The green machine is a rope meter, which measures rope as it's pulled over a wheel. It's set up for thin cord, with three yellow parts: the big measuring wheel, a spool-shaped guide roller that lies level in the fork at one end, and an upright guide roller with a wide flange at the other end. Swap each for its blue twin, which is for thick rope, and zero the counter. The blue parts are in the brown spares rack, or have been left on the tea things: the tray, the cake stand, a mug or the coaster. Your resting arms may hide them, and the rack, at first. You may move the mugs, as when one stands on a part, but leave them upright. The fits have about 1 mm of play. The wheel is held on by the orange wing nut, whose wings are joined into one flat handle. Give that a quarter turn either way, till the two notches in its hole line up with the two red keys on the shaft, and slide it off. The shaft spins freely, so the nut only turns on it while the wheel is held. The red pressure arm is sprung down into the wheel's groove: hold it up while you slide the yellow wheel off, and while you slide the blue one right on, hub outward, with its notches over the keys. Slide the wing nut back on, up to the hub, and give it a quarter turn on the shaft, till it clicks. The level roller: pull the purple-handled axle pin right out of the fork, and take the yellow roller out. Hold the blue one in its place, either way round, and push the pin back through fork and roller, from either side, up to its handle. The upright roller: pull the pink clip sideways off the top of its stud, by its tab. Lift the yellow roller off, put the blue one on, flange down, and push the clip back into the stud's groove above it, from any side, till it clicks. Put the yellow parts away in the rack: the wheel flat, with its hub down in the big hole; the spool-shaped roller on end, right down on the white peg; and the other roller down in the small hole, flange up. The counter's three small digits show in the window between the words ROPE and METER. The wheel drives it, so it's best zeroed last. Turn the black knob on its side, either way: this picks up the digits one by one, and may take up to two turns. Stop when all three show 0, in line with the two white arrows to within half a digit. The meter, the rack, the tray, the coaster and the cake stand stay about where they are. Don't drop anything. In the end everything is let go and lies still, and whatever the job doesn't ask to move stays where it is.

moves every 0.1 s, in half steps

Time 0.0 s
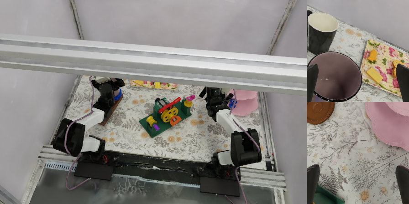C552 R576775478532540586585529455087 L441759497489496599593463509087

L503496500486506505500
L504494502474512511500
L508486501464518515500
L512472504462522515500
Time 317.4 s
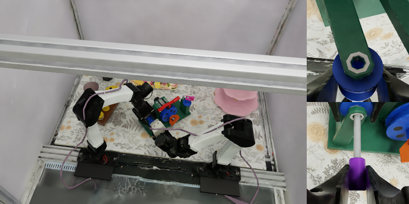C552 R504792431461535586580466550018 L495796447535594498580472553039

R497498502
R496498501
R496498501
R497498500
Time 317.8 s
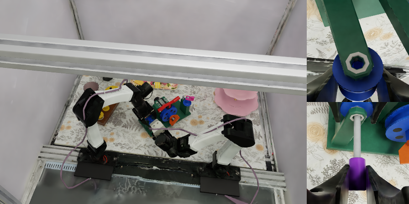C552 R503792432461535585579464550018 L495796447535594498580471553039

R497498500
hold
hold
R494498502
R489498505501498502490
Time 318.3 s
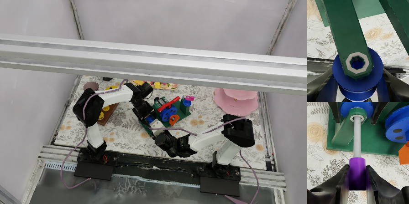C552 R503792432461535585578464551018 L495796447535594498580471553039

R485496510
R485496513
R485496513
R485496513
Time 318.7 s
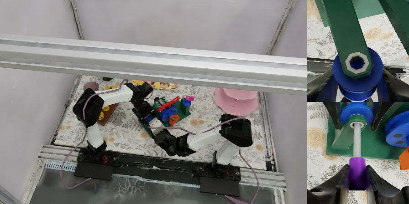C552 R502792434461534585579464550018 L496796447535594498580471553039

R485496513
R483496514
R485496513
R485496513
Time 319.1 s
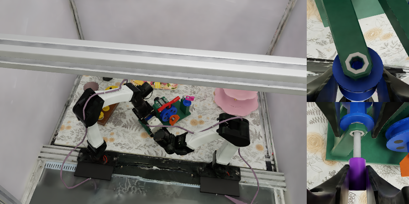C552 R501792436461534585579464550018 L496796447535594499580471553039

R485496510
R485496510
R487496509
R487496509
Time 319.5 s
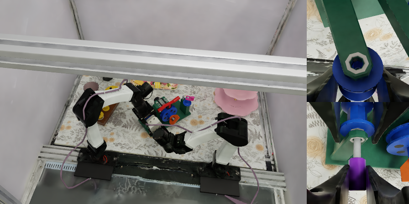C552 R500792438461534585578464550018 L495796448535594499580471553039

R487496509
R485496510
R486496512
R486496512
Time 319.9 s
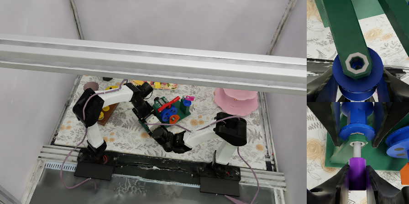C552 R499792439461534585578463550018 L495796448535594499580471553039

R486496512
R486496512
R485496513
R486496512
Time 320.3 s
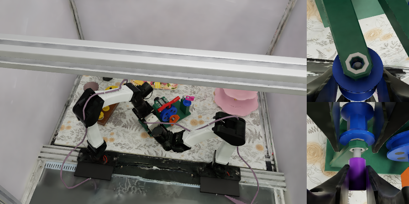C552 R498792440461534585578464551018 L495796448535594499580471553039

R486498512
R488498511
R489498508
R490498507
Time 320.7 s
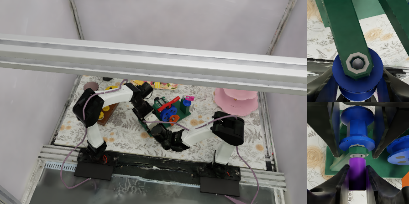C552 R497792441461534585578464550018 L495796448535594499580471553039

R492498503
R494498502
R494498502
R494498502
R494498502
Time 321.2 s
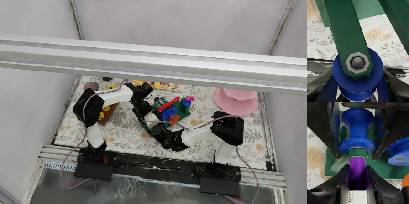C552 R497792442461534585578464551018 L495796447535594499580471553039

R496498501
R496498498
R496498498
R497498500
R497498500
R497498500
hold
R497498500
R497498500
R497498500
hold
R500500500
R500500500500500500514 L502500499498502501514
R500500500500500500514 L502500499498502501509
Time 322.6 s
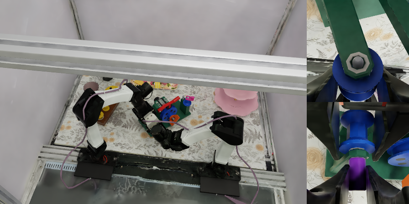C552 R496792442461534585578464551018 L495796447535594499580471553039

R500500500500500500514 L503498500500502500509
R506506498 L504500509
R510510498 L504500512
R510510498 L504500512
R510510498 L504500512
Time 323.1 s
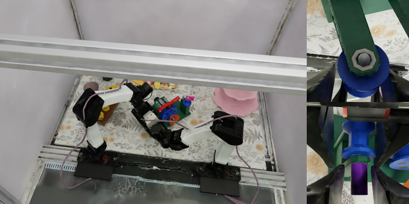C552 R495791442459533585579466551031 L495796446534594496580473554048

R529518475498502494500 L493484507502500503500
R546524451496504491500 L482470503499498506500
R548522454496504491500 L483470500
R548486464493508507500 L487454502500498503500
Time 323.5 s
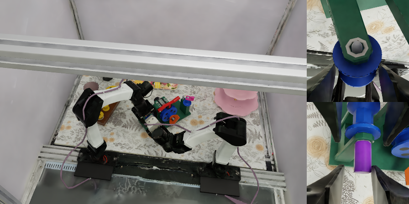C552 R498793437459536584577464553031 L495793446534594496581474553048

R552456483491512521500 L493438507504498499500
R558444496482514530500 L487406516
R558442506475516534500 L478388521506498501500
R549462514472514530500 L464394528500496507506
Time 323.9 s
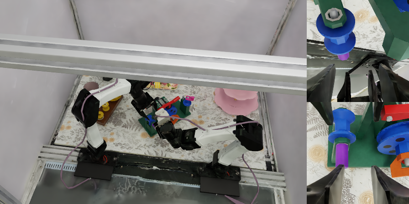C552 R505781437458532585585482549031 L495779451537593500579469552048

R534480513470510523500 L457410530498498514505
R517484507471504521500 L452434529493498517500
R506478508471504525500 L462472544491500521506
R502470510474504528500 L471498557489500522506
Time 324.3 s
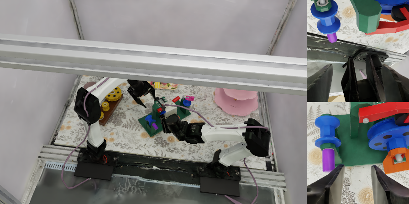C552 R509778441459538583589497546031 L492766459535594502579469553056

R499468513474504528500 L481512567491500521500
R496470515475502530500 L492530569492500520500
R493470517475502530500 L501540568494500516500
R489470520475502530500 L506550567496500515500
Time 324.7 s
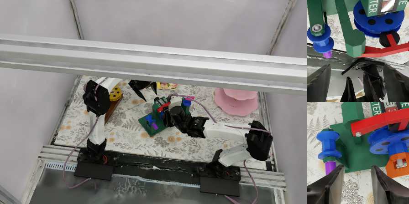C552 R510774445457541581590513541031 L493769471528596500581476554058

R483468521476502532500 L510558566496498512500
R478470525476502532500 L514562568498498511500
R477478526475502530500 L516562567500498510500
R475484530475502530500 L522564570503498508500
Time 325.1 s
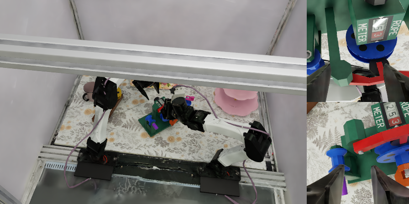C552 R509769451454542578589529536031 L496778480524597497582482554058

R472482530475502530500 L520562564503498505500
R471482528479502529500 L517556556503498505500
R472482522481500525500 L513546547505498504500
R472482520483500524500 L510536535504498502500
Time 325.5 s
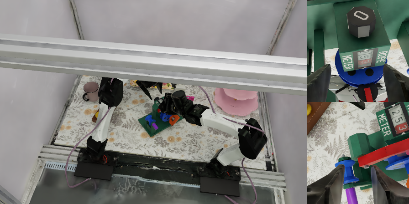C552 R507769456452544576586541530031 L500786486522597497583483554058

R472480522486500522500 L506530523
R473480521488500521500 L503526515
R475482517491500519500 L502526510
R477482516493500517500 L500528507
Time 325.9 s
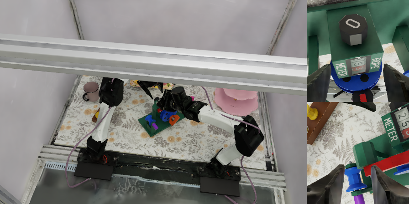C552 R505768459450546574584548526031 L501787488523597499582481553058

R477478516493502517500 L500532503
R478474521495502518500 L498536501497498507500
R478474521495502518500 L499540498496498508500
R482478515497500517500 L496538498496496508500
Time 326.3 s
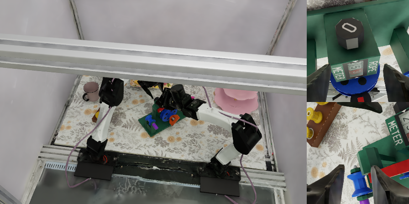C552 R503768461449547572581553523031 L502788490524597501582479553058

R484478512499500513500 L493534497495496506500
R486478508501500512500 L493530497495496506500
R487478506501500509500 L493526497496496505500
R487478506501500509500 L495524496496496505500
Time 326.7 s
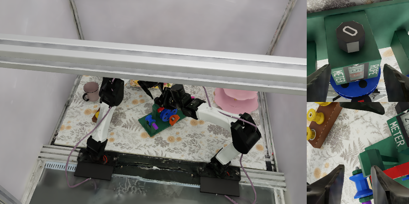C552 R502768462449546572581555522031 L501790490524597501582480553058

R487478506503498508500 L495524496495496506500
R491482504503498508500 L495518496496496505500
R494490502 L497514500
R498496501 L499508498
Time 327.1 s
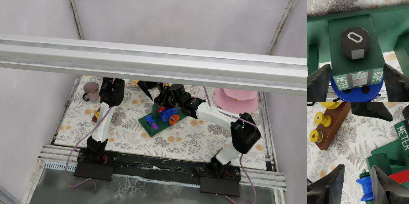C552 R501765462446544572578557523031 L501792489522598499582482554058

hold
hold
hold
hold
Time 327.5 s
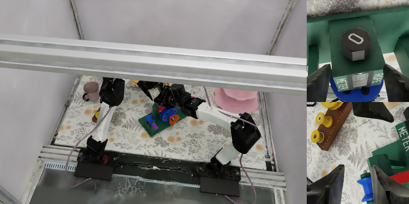C552 R501765463446543572578558523031 L501792490521598499582483555058

L501516494496500508500
L501532492491498519500
L506542491491498521500
L511540492491500521500
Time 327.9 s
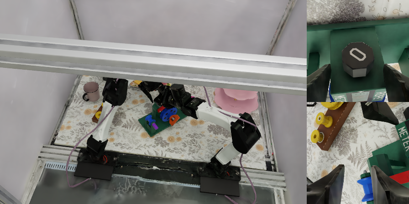C552 R501765463446543572578558523031 L501799489514599496582491556058

L510526493495500513500
L509514499499500508500
L504506499
L504504499
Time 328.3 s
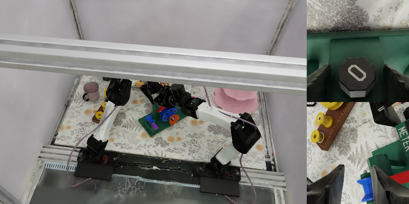C552 R501765463446543572578558523031 L502804489509599493583496556058

L504498499
L503496498
L502496496
L502496496
L502496496
L502496496
L500496497498502501492
L500496497498502501492
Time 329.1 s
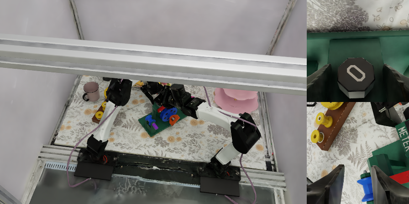C552 R501765463446543572578558523031 L503804488509599494583496556057

L500496500498502501484
L501496502500502500484
L501494502500500500484
L500494500500500500484
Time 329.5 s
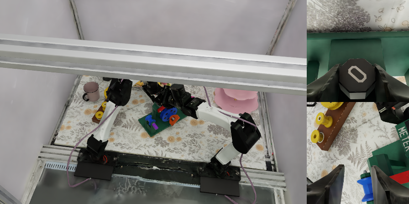C552 R501765463446543572578558523031 L502804488508599493583497556035

L504494502502500499484
L504494502500500497484
L504494502500500497492
L504494502502500496492
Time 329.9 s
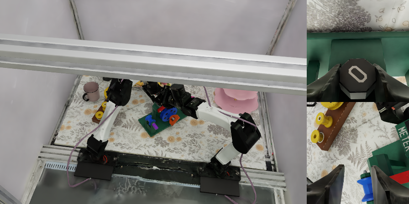C552 R501765463446543572578558523031 L502804488507599493583498556034

L507494510506500491492
L510494518510500486490
L512494516514500478490
L514492520518500470490
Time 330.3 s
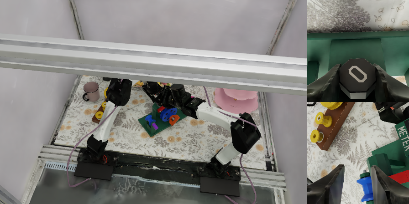C552 R501765463446544572578558523031 L503804488510599495583495556034

L515492518524502464490
L517490520524502461490
L515488518524502458490
L515488518524502458490
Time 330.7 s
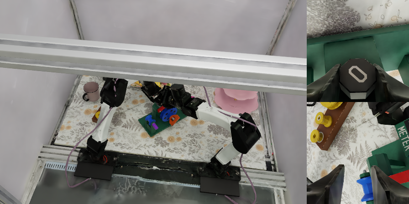C552 R501765462446544572578558523031 L503804489523597503581479555034

L516486516523504457490
L516486513523506457490
L515484511523506457490
L515484511523506457490
